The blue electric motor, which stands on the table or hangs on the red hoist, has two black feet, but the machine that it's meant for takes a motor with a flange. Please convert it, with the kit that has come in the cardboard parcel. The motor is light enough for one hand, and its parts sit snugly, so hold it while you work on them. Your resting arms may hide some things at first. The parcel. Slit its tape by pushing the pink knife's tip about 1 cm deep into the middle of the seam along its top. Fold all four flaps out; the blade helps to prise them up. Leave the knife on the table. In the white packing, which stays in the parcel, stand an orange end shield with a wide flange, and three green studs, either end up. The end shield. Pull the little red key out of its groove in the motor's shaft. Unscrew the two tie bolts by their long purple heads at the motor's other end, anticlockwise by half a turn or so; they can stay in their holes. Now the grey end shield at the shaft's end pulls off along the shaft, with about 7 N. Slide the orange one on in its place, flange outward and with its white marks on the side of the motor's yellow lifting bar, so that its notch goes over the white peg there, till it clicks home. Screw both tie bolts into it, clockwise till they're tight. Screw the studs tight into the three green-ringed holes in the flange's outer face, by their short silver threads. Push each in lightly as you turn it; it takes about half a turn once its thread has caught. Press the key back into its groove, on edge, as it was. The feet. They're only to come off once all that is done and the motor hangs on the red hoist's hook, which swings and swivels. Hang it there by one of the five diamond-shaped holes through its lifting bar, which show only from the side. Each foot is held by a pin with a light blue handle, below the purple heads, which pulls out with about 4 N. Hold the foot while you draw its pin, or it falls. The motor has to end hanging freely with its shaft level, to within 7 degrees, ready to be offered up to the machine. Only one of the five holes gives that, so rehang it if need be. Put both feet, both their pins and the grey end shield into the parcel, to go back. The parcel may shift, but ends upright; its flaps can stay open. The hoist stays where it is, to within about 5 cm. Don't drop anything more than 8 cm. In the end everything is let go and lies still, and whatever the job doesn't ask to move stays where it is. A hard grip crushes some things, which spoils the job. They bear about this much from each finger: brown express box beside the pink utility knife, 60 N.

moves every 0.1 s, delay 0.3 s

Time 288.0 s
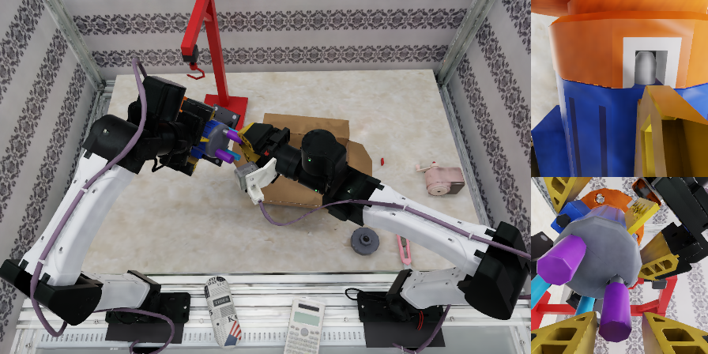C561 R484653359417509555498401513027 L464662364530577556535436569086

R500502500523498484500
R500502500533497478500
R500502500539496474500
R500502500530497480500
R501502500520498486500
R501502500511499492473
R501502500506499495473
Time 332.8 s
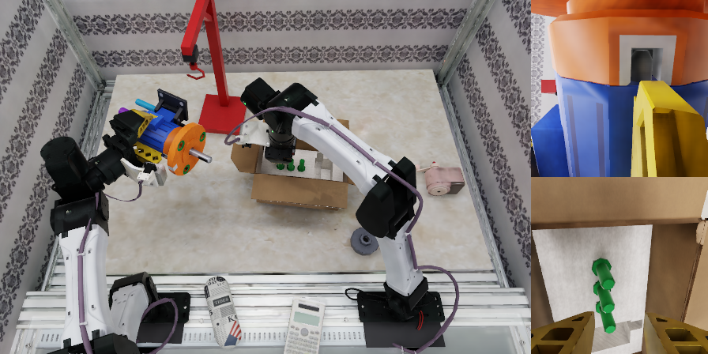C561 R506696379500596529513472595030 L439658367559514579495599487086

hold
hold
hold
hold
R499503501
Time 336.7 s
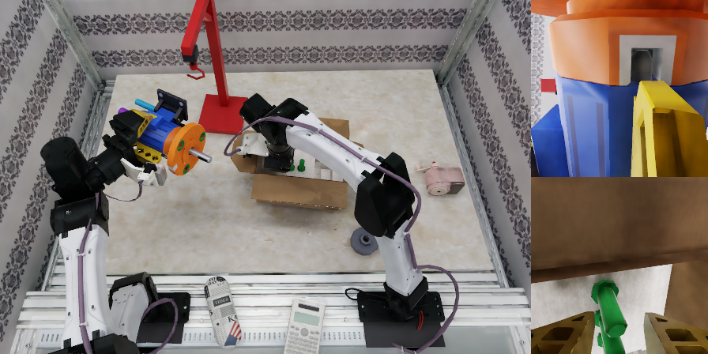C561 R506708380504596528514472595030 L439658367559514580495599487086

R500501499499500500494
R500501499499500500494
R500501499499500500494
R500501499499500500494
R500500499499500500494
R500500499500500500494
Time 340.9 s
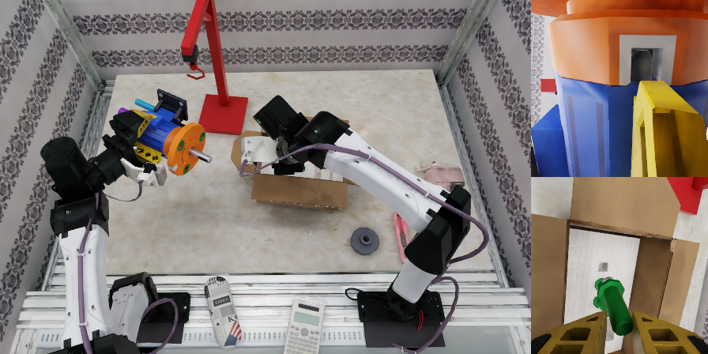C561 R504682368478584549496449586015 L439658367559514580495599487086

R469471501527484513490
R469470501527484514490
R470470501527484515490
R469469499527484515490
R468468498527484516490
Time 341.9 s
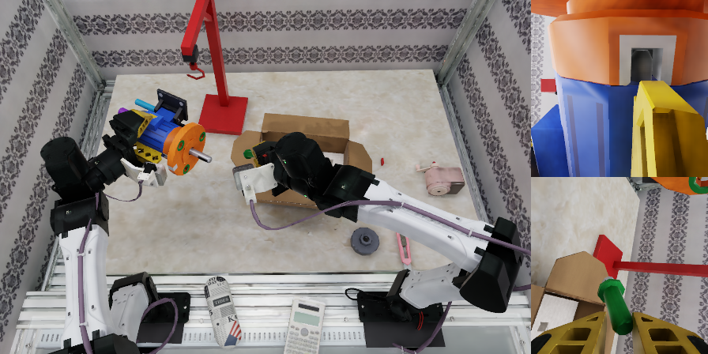C561 R490670360438545564485413547015 L439658367559514580495599487086

R480473498520487515490
R482475498520487514490
R487478500516491512490
R487479501517490512490
R488482502518489513490
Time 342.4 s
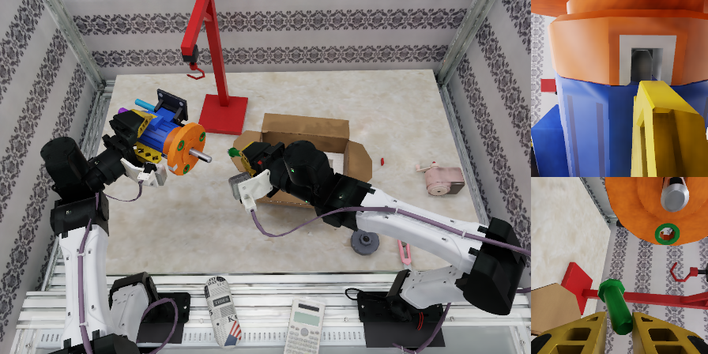C561 R483666357424527559488405528015 L439658367559514580495599487086

R490487504517490511490
R491490506515492510490
R491492506514493509490
R493496506524495500490
R495499507534497491490
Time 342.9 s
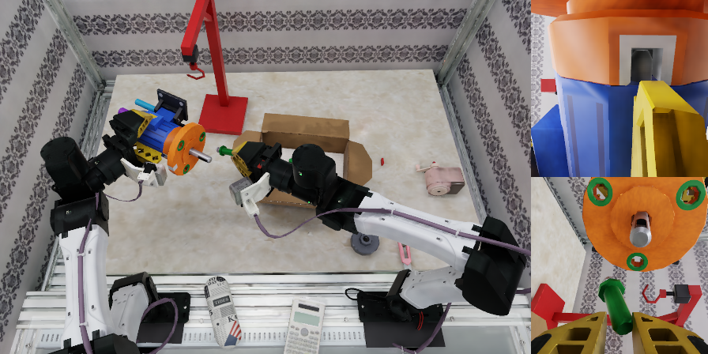C561 R480662355415511551495401514015 L439658367559514580495599487086

R497500508543498485490
R498502509547499481490
R498504509536500486490
R498505509524501492490
R498506509514501497490
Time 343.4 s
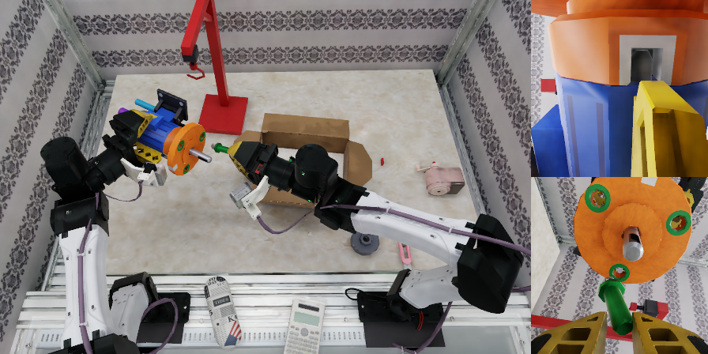C561 R478659355412504547488402484015 L439658367559514580495599487086

R498506509509501499490
R498506509507501501490
R498507509505501501490
R498505508504501502490
R499497505504500503490
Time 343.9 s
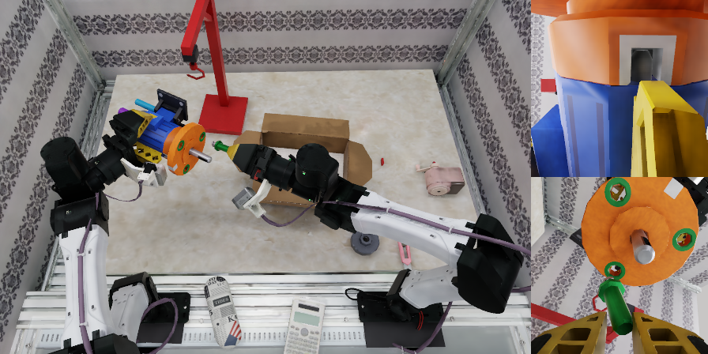C561 R478659355411503546478410463015 L439658367559514580495599487086

R500489501504500504490
R501489500503500504490
R500493499
R500496499
hold
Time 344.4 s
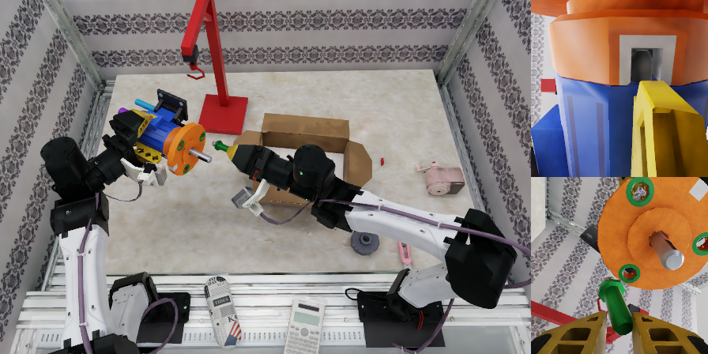C561 R478662357412502547477411460015 L439658367559514580495599487086

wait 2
R499500499499500501490
R497498498499499503490
R495496497500499504490
R492495497500498506490
R491498499499499505490
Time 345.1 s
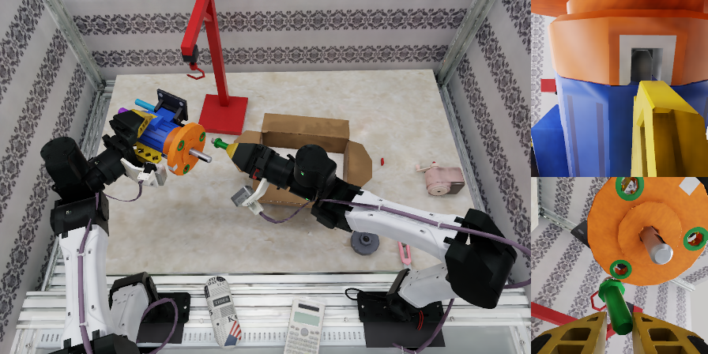C561 R478660357412499547479411459015 L439658367559514580495599487086

R490501501499499504490
R492501500498499502490
R493499498
R495497497
R495497497
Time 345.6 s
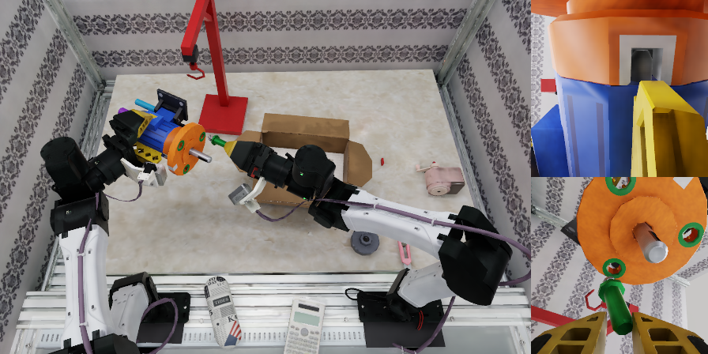C561 R476659358412495547483411458015 L439658367559514580495599487086

R495497497
R495497497
R496497498
R497496500
R498495501
R499494500
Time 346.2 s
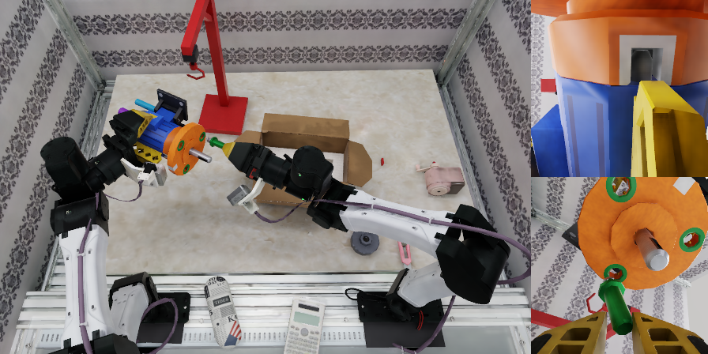C561 R475660357411495546483410459014 L439658367559514580495599487086

R499494500
R500495500
R500496500
R501498501
hold
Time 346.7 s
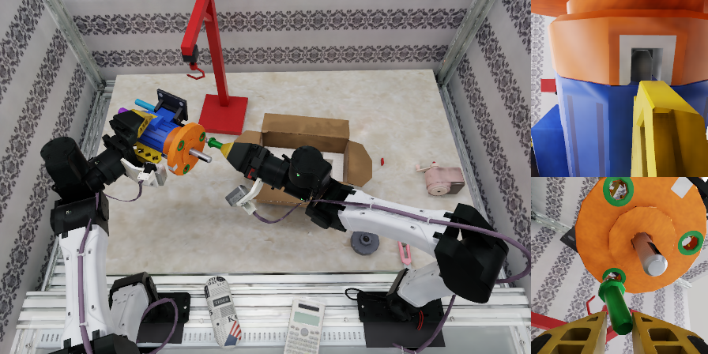C561 R475659357411495546484410459014 L439658367559514580495599487086

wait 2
L503500499500501500490
L506500499500502500490
L509500498500503500490
L510500498500504500490
L511500497500504500490
L510500498500504500490
L510500497500504500490
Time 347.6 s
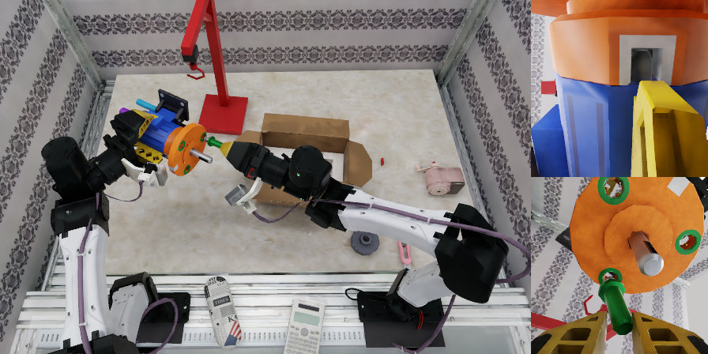C561 R475659357411494546485410459014 L440658366560514579494599487086

L509500498500503500490
L508500498500503500490
L505499498
L505499498
L505499498
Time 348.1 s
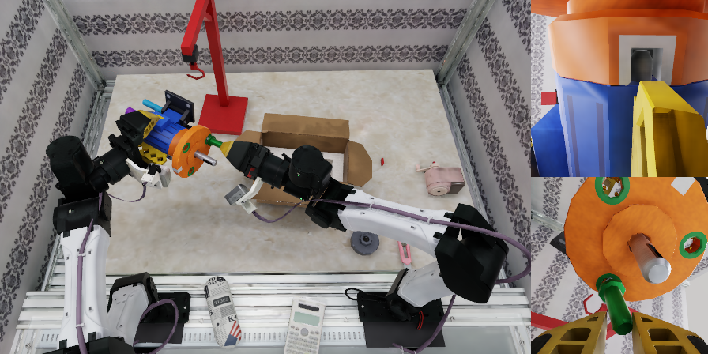C561 R475658357411494546485410459014 L442658366562514577494599487086

L505499498
L505499498
L505499498
L504499498
L504499497
L504499497
R500501500 L504499497
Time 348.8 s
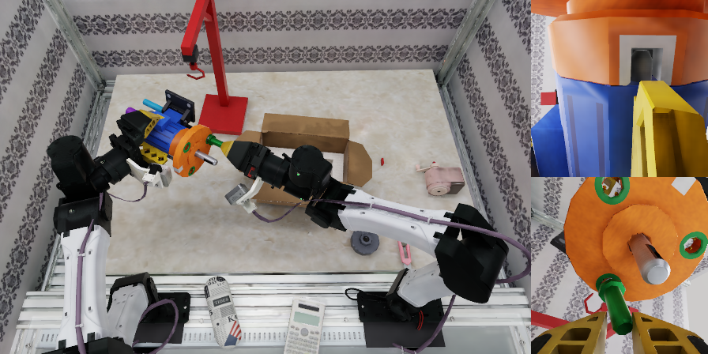C561 R475659358412494547484410459014 L442658366562514577494599487086

R500502500 L504499497
R501504501500500499504 L503499498
R501505501499500498500 L503499498
R501506502499500498507 L504499497
R500507501 L504499497
R500507501499500498509 L504499497
R500507500 L504499497
R500507500 L505499497500503500490
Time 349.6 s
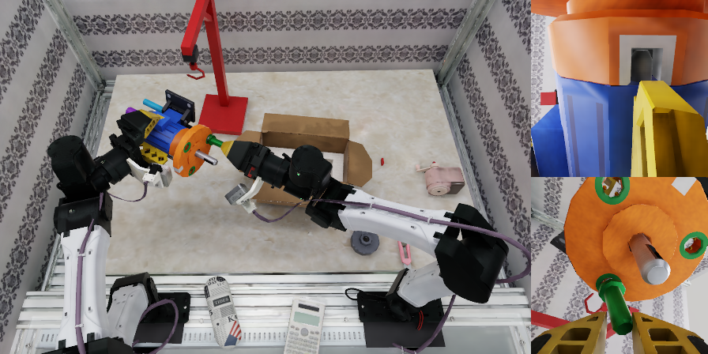C561 R475659358412494547484410459015 L442658366562514577494599487086

R500506500 L505499497500503500490
R500506500 L506499497500503500490
R500506500 L506499496500504500490
R500506500 L506499496500504500490
R500506500 L505499496500504500490
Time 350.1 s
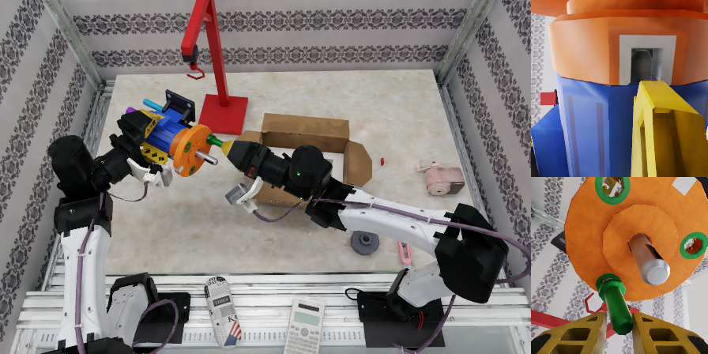C561 R475659358412494547484410459015 L442658366561514578494599487086

R500506500499500498490 L505499496500504500490
R500506500 L506499496500504500490
R500506500499500498487 L506499496500504500490
R500506500499500498487 L505499496500504500490
R500506500499500498487 L505499496500504500490
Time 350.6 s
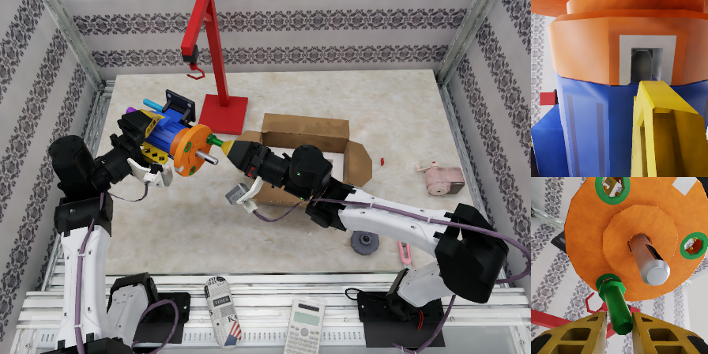C561 R475659358412495547484410459014 L442658366561514578493599487086

R500506500 L507499496500505500490
R500506500 L508499495500505500490
R500506500 L510499495500506500490
R500506500 L511499494500506500490
R500506500 L511499494500506500490
R500505500 L511499494500507499490
R500505500 L510499493500507499490
R500505500 L510499493500507499490
R500505500 L510499493500507499490
